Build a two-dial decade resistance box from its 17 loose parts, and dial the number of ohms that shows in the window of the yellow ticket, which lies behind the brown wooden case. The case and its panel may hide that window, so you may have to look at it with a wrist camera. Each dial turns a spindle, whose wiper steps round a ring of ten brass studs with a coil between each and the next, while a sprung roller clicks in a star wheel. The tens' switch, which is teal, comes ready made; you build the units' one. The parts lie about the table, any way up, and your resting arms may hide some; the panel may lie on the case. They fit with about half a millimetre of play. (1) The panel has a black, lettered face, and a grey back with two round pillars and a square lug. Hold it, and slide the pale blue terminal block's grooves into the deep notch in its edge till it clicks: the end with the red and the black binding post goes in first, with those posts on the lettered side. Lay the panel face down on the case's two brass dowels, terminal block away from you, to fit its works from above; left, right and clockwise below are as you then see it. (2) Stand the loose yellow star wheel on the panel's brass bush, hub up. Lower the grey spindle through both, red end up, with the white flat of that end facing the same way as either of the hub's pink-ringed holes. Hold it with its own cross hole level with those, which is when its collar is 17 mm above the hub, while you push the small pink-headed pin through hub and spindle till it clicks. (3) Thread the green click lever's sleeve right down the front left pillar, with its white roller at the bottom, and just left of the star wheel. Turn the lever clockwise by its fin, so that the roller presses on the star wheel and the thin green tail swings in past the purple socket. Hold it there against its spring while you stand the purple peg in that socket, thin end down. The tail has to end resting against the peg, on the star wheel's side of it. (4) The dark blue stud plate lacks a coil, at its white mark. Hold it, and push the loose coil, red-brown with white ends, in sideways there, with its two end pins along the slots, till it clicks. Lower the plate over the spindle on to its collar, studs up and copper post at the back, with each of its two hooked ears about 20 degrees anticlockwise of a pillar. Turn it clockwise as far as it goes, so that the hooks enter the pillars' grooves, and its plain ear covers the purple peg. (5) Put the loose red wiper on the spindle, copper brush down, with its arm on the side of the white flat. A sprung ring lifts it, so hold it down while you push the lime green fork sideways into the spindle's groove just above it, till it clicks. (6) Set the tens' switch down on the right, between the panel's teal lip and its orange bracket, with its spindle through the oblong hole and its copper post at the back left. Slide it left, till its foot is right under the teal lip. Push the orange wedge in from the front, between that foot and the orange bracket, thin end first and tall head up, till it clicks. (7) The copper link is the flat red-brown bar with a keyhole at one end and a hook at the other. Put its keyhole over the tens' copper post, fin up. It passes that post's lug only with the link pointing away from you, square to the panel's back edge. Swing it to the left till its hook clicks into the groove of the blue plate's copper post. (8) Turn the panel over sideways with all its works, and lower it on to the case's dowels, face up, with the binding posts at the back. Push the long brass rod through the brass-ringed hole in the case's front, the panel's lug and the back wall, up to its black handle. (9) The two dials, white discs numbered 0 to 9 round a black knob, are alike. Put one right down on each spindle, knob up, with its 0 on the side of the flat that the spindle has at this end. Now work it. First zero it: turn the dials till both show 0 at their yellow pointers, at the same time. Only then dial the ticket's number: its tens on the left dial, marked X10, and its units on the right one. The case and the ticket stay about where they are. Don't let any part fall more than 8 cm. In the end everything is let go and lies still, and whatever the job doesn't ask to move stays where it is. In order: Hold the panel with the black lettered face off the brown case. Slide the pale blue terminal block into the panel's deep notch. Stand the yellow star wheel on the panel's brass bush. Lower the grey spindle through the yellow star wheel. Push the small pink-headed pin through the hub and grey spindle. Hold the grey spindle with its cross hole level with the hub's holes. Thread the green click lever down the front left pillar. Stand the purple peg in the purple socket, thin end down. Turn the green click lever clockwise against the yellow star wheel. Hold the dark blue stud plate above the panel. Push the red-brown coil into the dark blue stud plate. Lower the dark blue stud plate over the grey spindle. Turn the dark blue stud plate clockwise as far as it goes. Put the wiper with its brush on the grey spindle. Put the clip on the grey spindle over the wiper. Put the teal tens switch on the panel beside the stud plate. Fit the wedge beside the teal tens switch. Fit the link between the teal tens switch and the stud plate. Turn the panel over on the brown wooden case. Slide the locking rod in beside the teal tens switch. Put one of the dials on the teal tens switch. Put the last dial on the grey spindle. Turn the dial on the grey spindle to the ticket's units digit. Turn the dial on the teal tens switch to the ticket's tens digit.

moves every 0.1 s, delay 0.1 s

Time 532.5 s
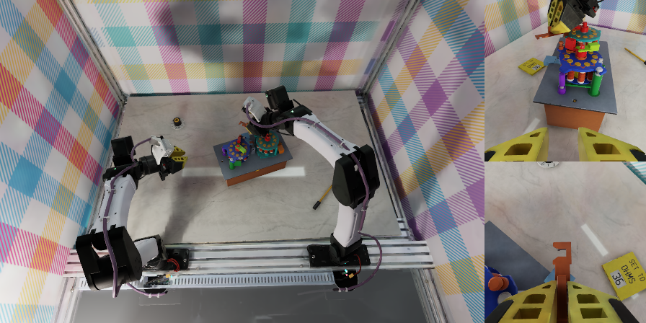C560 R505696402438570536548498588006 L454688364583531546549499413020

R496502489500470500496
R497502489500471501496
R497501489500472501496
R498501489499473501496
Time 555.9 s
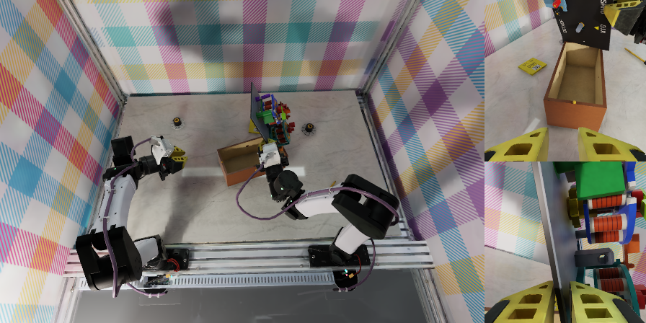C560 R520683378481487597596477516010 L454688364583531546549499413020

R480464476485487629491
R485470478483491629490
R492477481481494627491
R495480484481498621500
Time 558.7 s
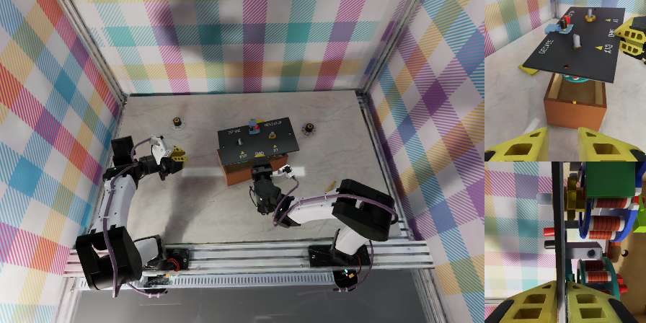C560 R516695369493506600511599495005 L454688364583531546549499413020

R498482500506499511496
R497486500504499508496
R497490500503499506496
R498494500502499504496
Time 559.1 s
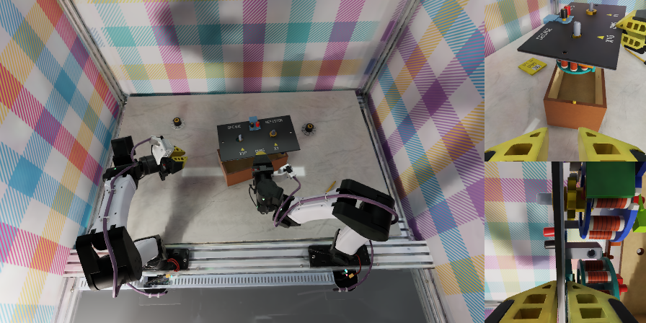C560 R516691370494502600503600498005 L454688364583531546549499413020

R498496500502499502496
hold
R498501500
R499504500
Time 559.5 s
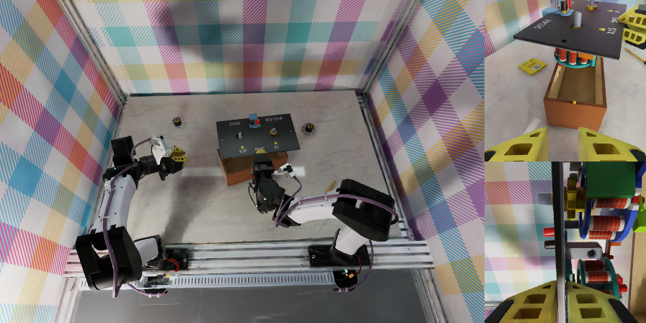C560 R516689370494499600499600501005 L454688364583531546549499413020

R499505500
R498505500
R498505500
R498505500
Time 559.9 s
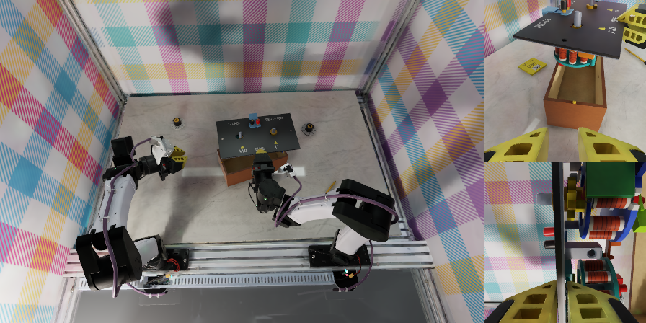C560 R516689370494499600499600501005 L454688364583531546549499413020

R499505500
R499505500
R500505501499497499496
R501505501500495499496
R500508500500491499496
R501511499500488499496
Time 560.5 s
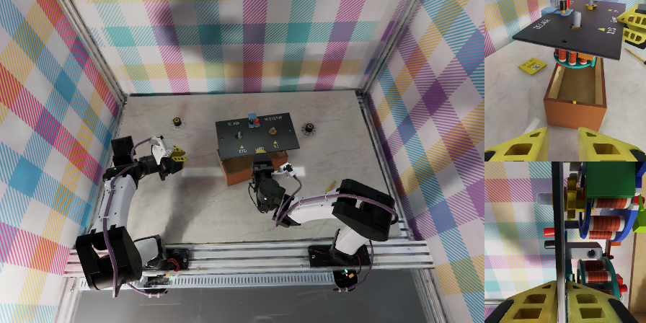C560 R516689370492499600500600501005 L454688364583531546549499413020

R501510498500486500496
R499506498500486501496
R498499497501488503496
R498494496502490505496
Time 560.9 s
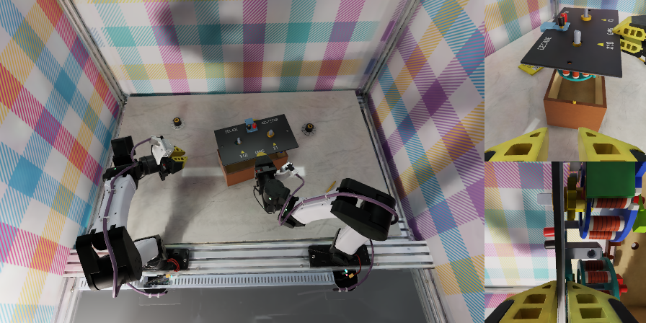C560 R516695371482502598505600499005 L454688364583531546549499413020

R500494496502493506496
R502495496503495506496
R504494497503498507496
R504496498503499506496
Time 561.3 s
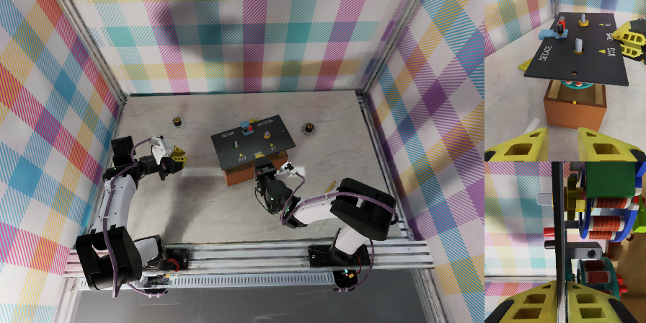C560 R515697370475503597505600498005 L454688364583531546549499413020

R504500499502499505496
R504504499501499504496
R504508499501499503496
R504507498501500503496
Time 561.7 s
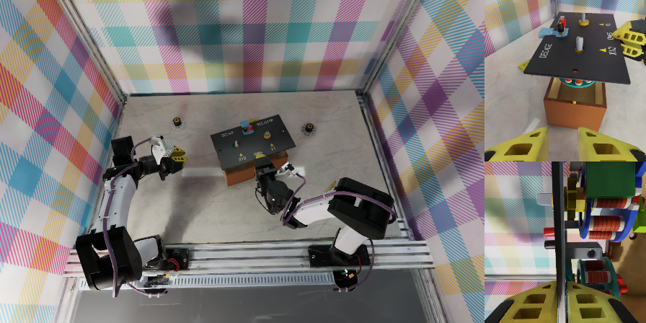C560 R515697370475501597503600500005 L454688364583531546549499413020

R503504498501499504496
R504499498501499504496
R504497498501500504496
R504497498501500504496
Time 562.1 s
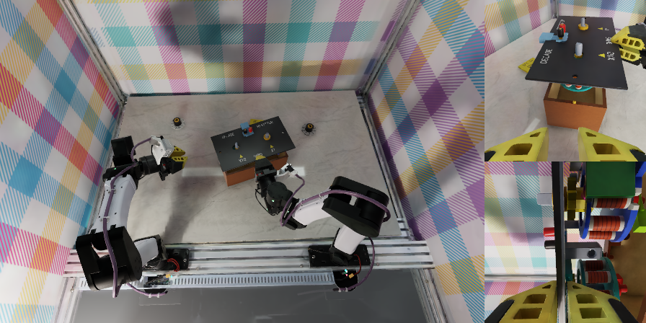C560 R515699370475502597504600499005 L454688364583531546549499413020

R504497498501500504496
R504497498501500504496
R503497499501500504496
R502497499501500503496
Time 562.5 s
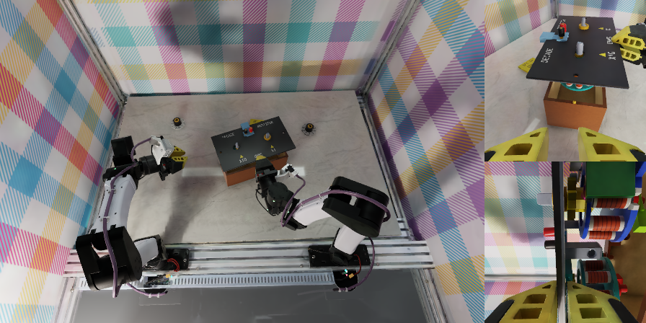C560 R516699370474501597503600500005 L454688364583531546549499413020

R501497500
hold
hold
hold
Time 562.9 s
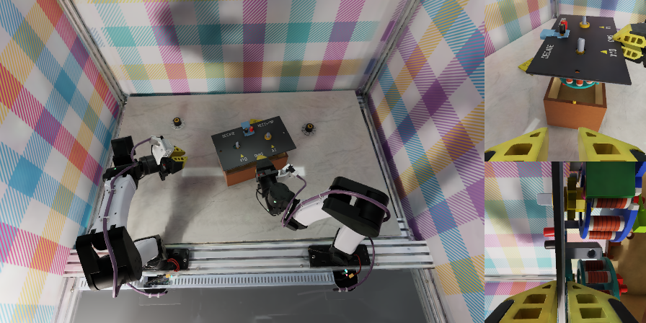C560 R516698370474500597500600501005 L454688364583531546549499413020

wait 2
R500503500
R500506499500499500496
R500509500
R499511500
R498511500
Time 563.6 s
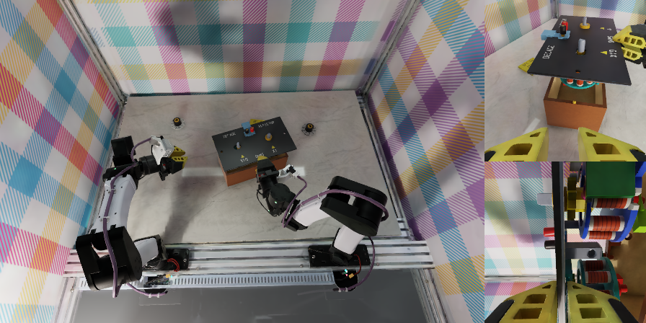C560 R516700370475499597500600501005 L454688364583531546549499413020

R498510500
R498509500
R498510500
R498510500499499500496
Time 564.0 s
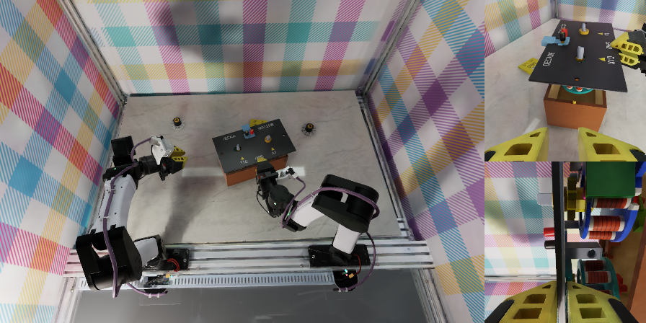C560 R516703370474500597500600500005 L454688364583531546549499413020

R499511501
R499508500
R499509500
R499510500498500499496
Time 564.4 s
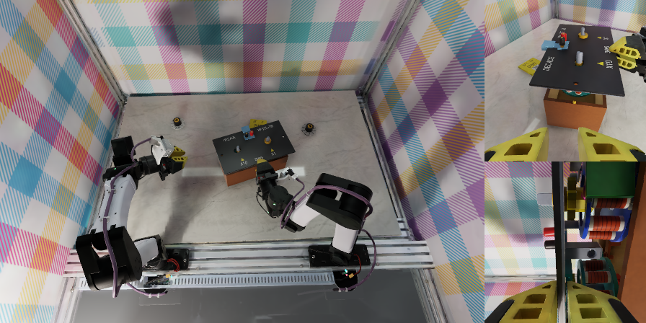C560 R516705370474500597500600500005 L454688364583531546549499413020

R498508500
R498510500
R498512500
R498511500
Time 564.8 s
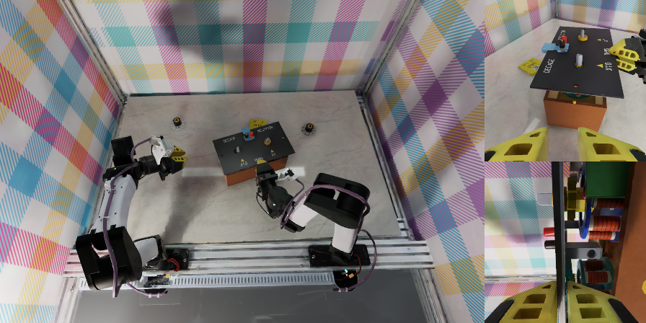C560 R516707370474501597500600499005 L454688364583531546549499413020

R499506500
hold
hold
hold
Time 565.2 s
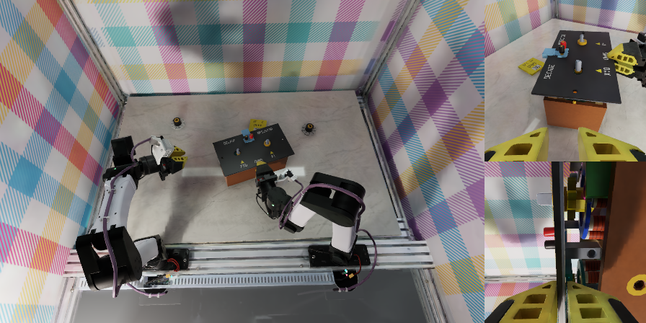C560 R516709370474503597502600498005 L454688364583531546549499413020

hold
R498503499500499501496
R496505497
R496504497
R497502498500499502496
R498500499500500503496
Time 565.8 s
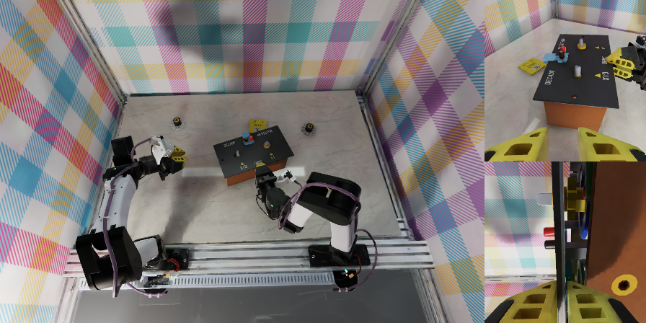C560 R516712370474505596504600496005 L454688364583531546549499413020

R498500499
R499502499
R498501499
R498499499
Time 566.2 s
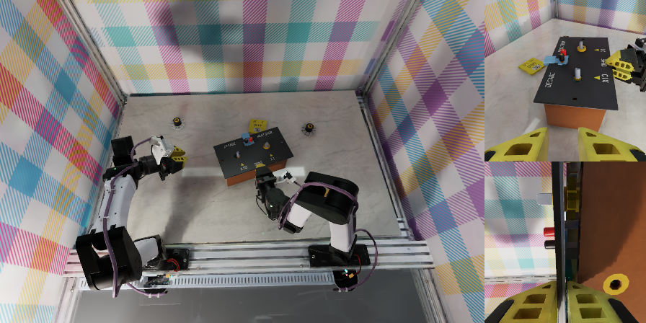C560 R516714370474506596503600495005 L454688364583531546549499413020

R498498499
R498497499
R498497499
R498497499
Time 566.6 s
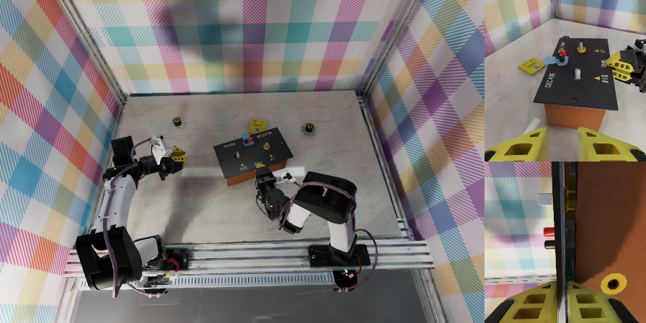C560 R516714370474506596502600495005 L454688364583531546549499413020

R498497499
R498496499
R498496499
R498496499
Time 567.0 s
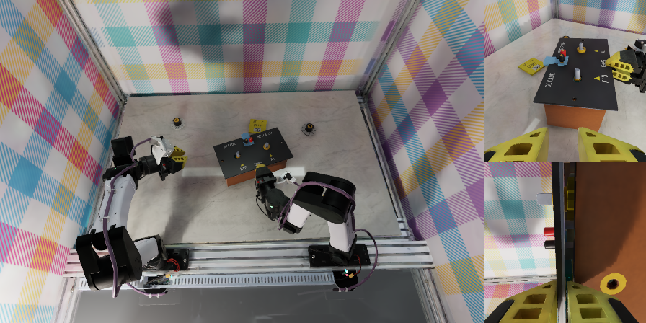C560 R516714370474505596502600495005 L454688364583531546549499413020

R498496499
R499496499
R499496500
R500496500
R500496500
R500496500501500501514
R500497500500500501505
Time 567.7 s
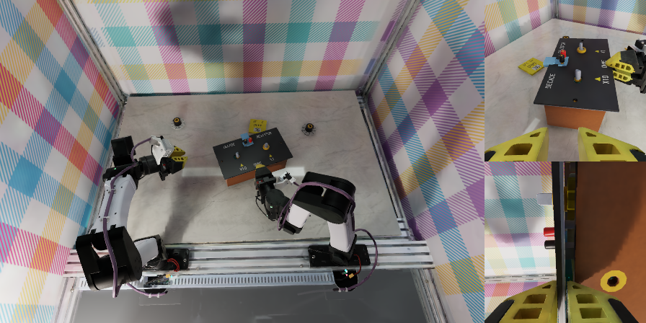C560 R516714370474505596502600495006 L454688364583531546549499413020

R500497500
hold
hold
hold
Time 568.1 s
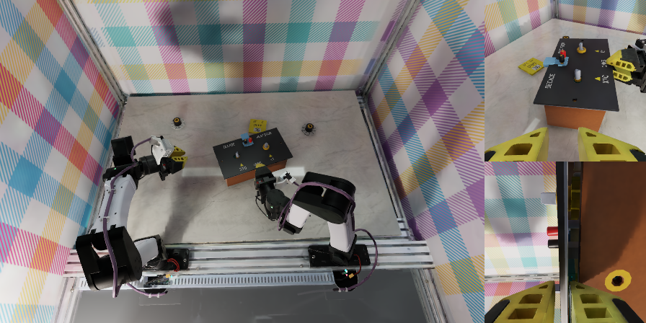C560 R515714370473504596501600496009 L454688364583531546549499413020

hold
R500500501499500500507
R501500501499500500507
hold
R500504500
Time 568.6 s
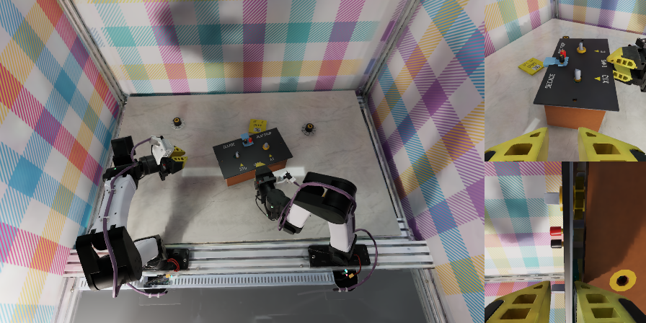C560 R515713370473503596500600497016 L454688364583531546549499413020

R500505500
R500505500
R501505500499500497508
R500505500499500497508
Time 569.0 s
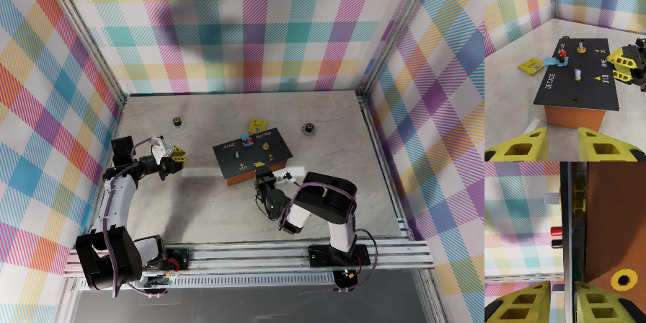C560 R515712370473503596500600496018 L454688364583531546549499413020

R500505500499500497505
R500505500499500497500
R500505500
R500505500
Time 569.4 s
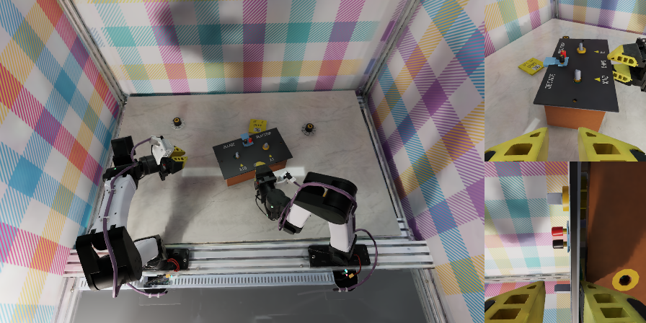C560 R515712370473503596499600497024 L454688364583531546549499413020

R500505500499500497512
R500505500499500497512
R500505500499500498506
R500505500
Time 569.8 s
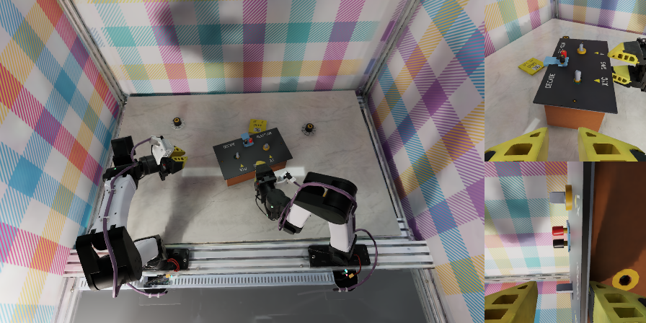C560 R515712370473503596499600497036 L454688364583531546549499413020

R500505500
R500505500
R500505500
R500504500
R500504500
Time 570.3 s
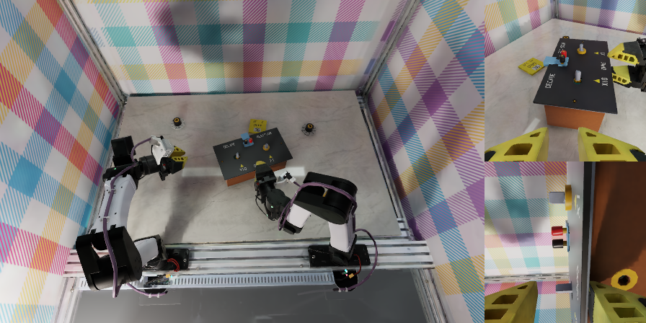C560 R515713370473504596500600496036 L454688364583531546549499413020

R500504500
R500503500
R500503500
R500503500
R500503500
R500503500
R500503500
R501503500
R501503500
R501503500
R501502500
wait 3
R502501496499500499513 L497499509498499501500
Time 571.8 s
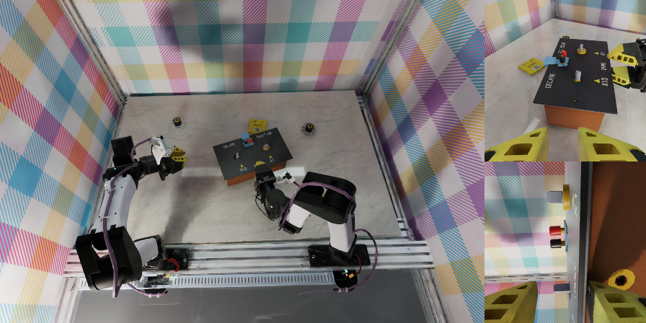C560 R515713370473504596500600496036 L454688364583531546549499413020

R503501492499500499513 L495498519497498503500
R504500486499500499509 L490498532494496505500
R506499481 L486499541493494507500
R509497484 L487501534493494507500
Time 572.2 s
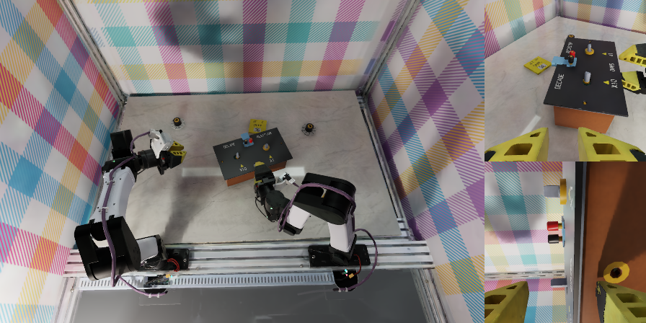C560 R515714368471505596502600495049 L452687370582534547550497414020

R510492487500503500500 L487506533492494508508
R511489489499504499500 L487509534491493508508
R510490488498504497500 L486510539490493509500
R511498492495504492500 L484514540490493509508
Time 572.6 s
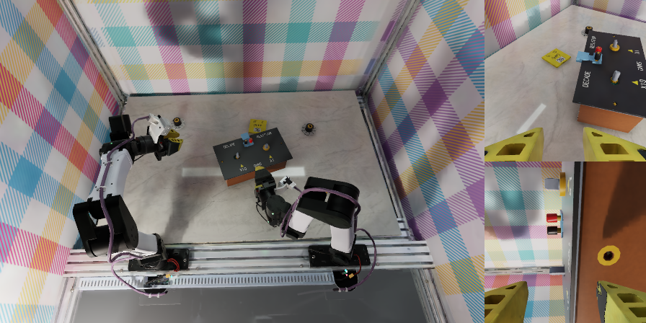C560 R515713363471506595504600495050 L448687382577541549555496417027

R512509497492504487500 L484516540489493509508
R512516501490505485500 L484517539489493509500
R512518502490504484500 L484521538489493510507
R511516502490504484500 L484523537489493510507
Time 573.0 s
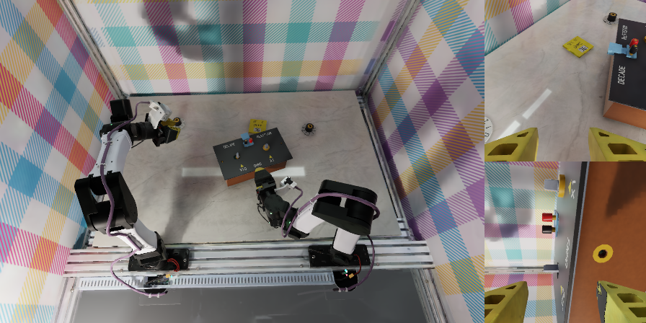C560 R516714362472515595515598489050 L442690396570551550560495421036

R511513501490504485500 L484525536489493510500
R513510501490504485500 L484528535489493510508
R516510500489504485500 L484530534488493510508
R518510499489504485500 L484531532488493510505
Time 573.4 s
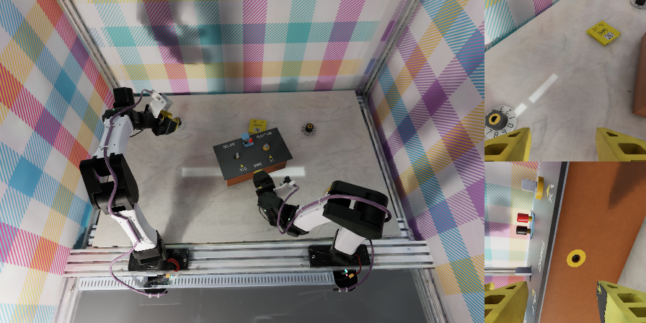C560 R518719362478529593533592479050 L437696409561562549566495425048

R520510496489503485500 L484534531488493510508
R522511494489503484500 L484537529488492510508
R522510494489503485500 L484538528488492510500
R526510492488503484494 L484541526488493510500
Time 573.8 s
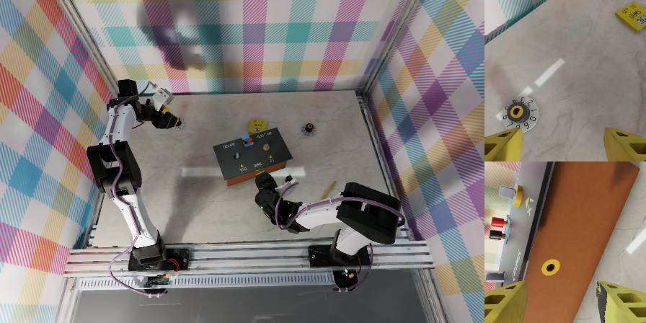C560 R522722361484540590546584471050 L433703419554570548570495428056

R529509491487504484494 L484542526488493511500
R528507491489504486500 L486539519489494510500
R533508488488504484500 L487539516489494509500
R538510484486504481500 L488540514489494509500
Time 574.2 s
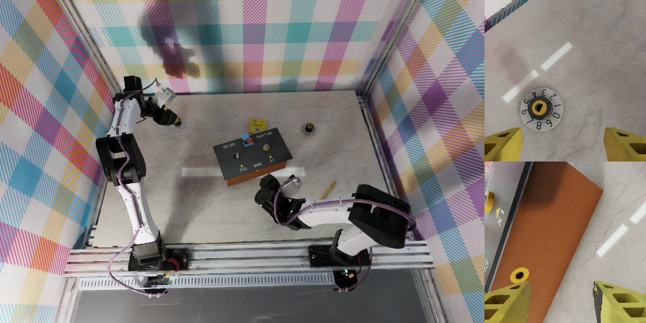C560 R529725359492552585558572462045 L428712428545577545573496432056

R545509481484505479494 L488538514490494509500
R548508479484506478494 L489539510490494509500
R552508476484506477500 L491535505490495507500
R554508474484506476500 L492529504492496506500
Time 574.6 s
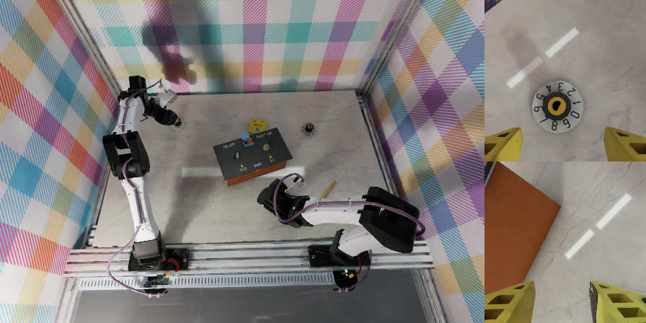C560 R539728354505563577569554451039 L425721433538583541576498435056

R543504479488505482500 L494522502493496505500
R542500480489505483500 L496517499494497503500
R542497480489506484500 L498514498495498502500
R543494479489506483500 L499513498496498502500
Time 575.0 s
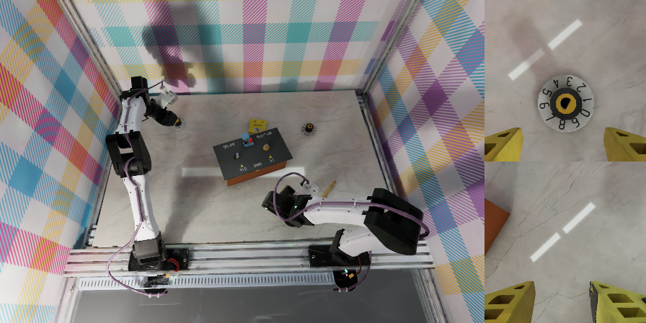C560 R551732348521571567576531443039 L423724434534585540577499436056

R541493479489506484500 L500514498496498502500
R533493484492505487500 L500514498496498502500
R530492485494505489500 L500513498496498501500
R527491486495504490500 L500510498497499500500
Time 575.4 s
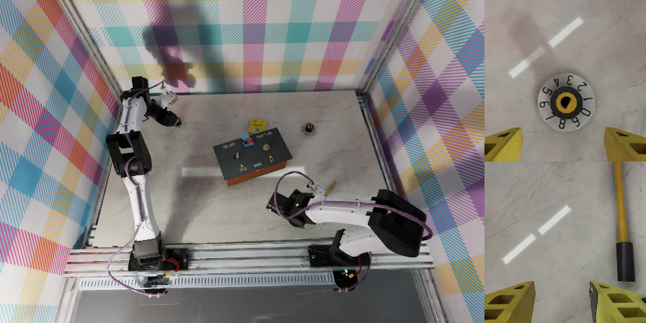C560 R559732344532574560578516439039 L423726433533587538578498437056

R525490488496504491500 L499505499
R523490489496504492500
R522490490497504492500 L499496501
R521489491497504493500 L499496501
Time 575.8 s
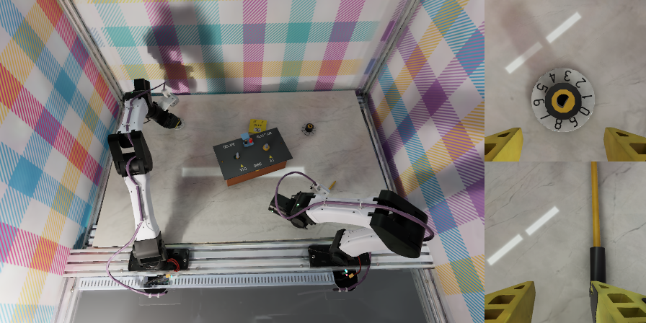C560 R562731341536574556578509438039 L423728433533587536578497438056

R519489492498504493500 L499496501
R518489492498504494500 L499497501
R519490492498503493500 L499498500
R518490492498503494500
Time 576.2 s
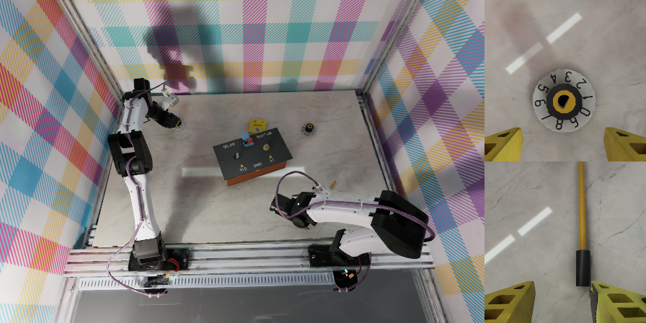C560 R565731340540574553577504437039 L423728433532587537578497438056

R516490493499503494500
R514491495499503495500
R513491496500503496500
R512491496500503496500
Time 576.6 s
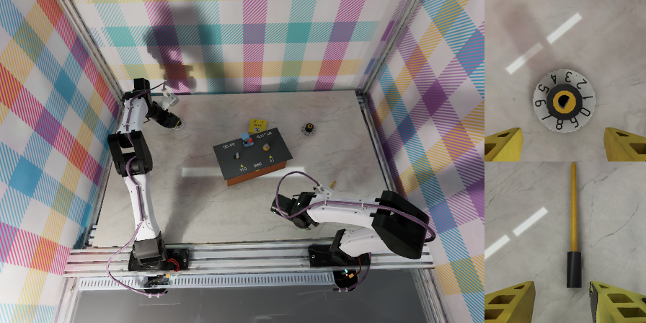C560 R566731339542574552577502436039 L423728433532587537578497438056

R512491496500503496500
R510492497500502497500
R509494498500501497500
R507496499
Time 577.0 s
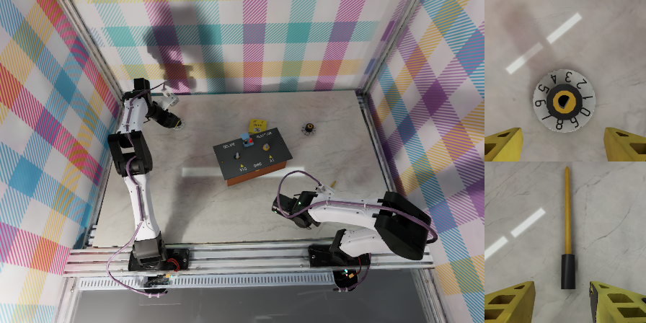C560 R568729338543574551576501435039 L423728433532587537578497438056

R504498499
R502499500
hold
hold
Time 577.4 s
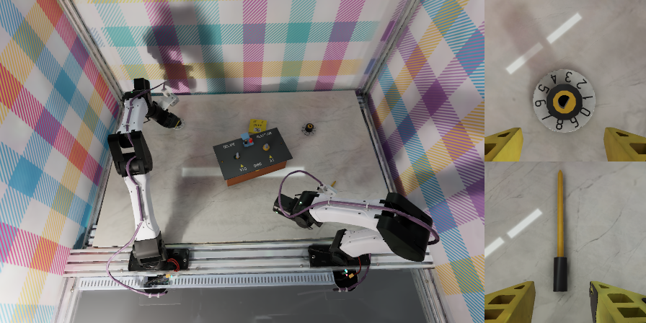C560 R569729338545574550575499434039 L423728433532587537578497438056

R500499502
L501498500
L501498501
L501497501
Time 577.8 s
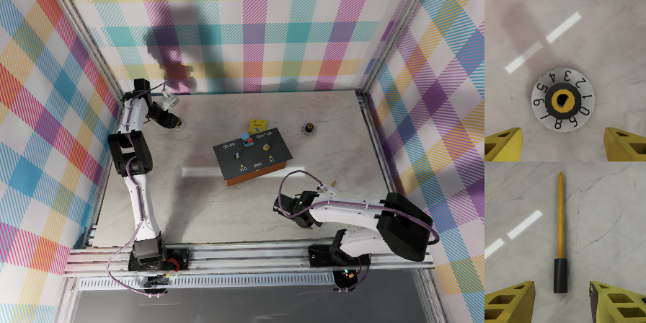C560 R569728338545573551575499434039 L423728433533587536578497438056

L500497501
L500497501
R500507501 L503503504
R500513502 L506508507501499500500
R500520503 L507513510
R501524503 L508518511502498501500
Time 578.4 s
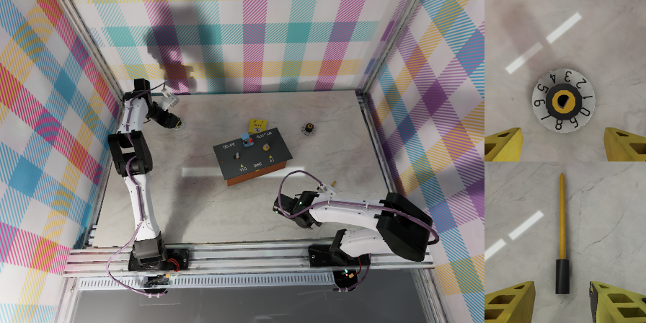C560 R569729338545573551575500434039 L424728433532587537578497438056

R500524503 L508522510
R498519503 L506524508
R500516504 L502522508
R502514505 L500523508
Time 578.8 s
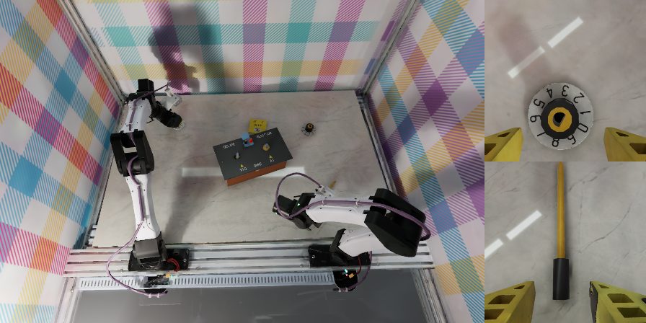C560 R570734339546573551575499434039 L427729435533586539578499438056

R504514505 L500527507498498501500
R503513504 L501526506498498501500
R503512504500499499489 L501523507498498501490
R503512504500499499489 L502520507499498501490
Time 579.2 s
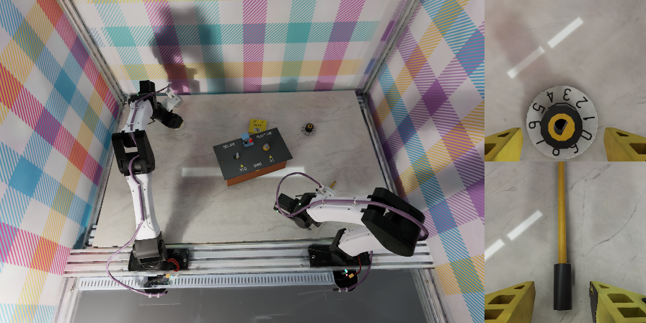C560 R570736340545573551575500434037 L427732436533586539578498438054

R503510503500499499494 L501519506499498502495
R502508502 L500516506
R501507501 L499515505
R502507500 L498516504
